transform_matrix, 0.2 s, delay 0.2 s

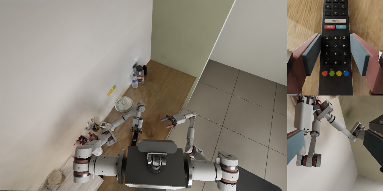R 387 -90 161, -42 89 17, -83 -46 31, 77. L 313 144 28, -56 10 -82, 18 98 -1, 40. Camera -126 40 1366, 55 3 -84, 5 -100 -1
right matrix: -0.356 -0.833 -0.423 0.387 0.010 -0.456 0.890 -0.090 -0.934 0.313 0.171 0.161; gripper: 0.077
left matrix: -0.808 0.182 -0.560 0.313 0.153 0.983 0.099 0.144 0.568 -0.006 -0.823 0.028; gripper: 0.040

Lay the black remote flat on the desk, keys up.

right matrix: -0.356 -0.833 -0.423 0.387 0.010 -0.456 0.890 -0.090 -0.935 0.312 0.171 0.160; gripper: 0.078
left matrix: -0.809 0.184 -0.559 0.313 0.154 0.983 0.100 0.145 0.568 -0.005 -0.823 0.023; gripper: 0.000
